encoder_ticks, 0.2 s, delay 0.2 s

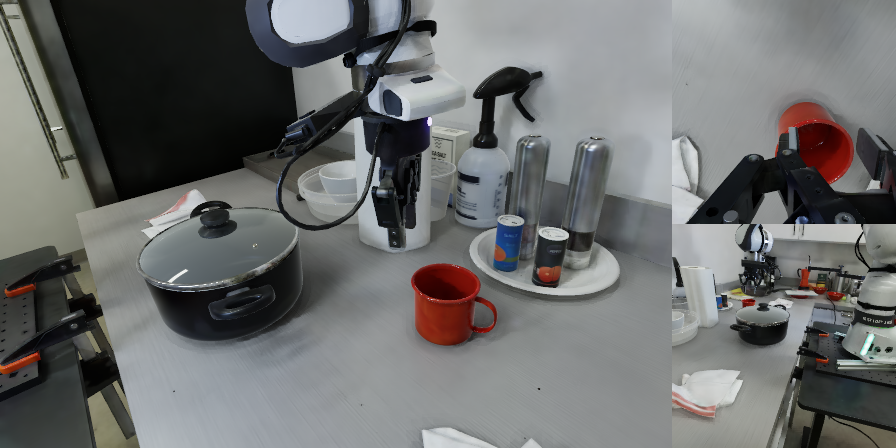R joints -27 34 -4 -100 6 139 26, 587 -344 153, 7 2 -100, 87 48 7, 49. Camera 262 -668 396, 50 74 -44, 80 -59 -9
1737,2440,1999,906,2115,3625,2341,49

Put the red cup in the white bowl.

1684,2540,1995,1059,2104,3546,2253,48
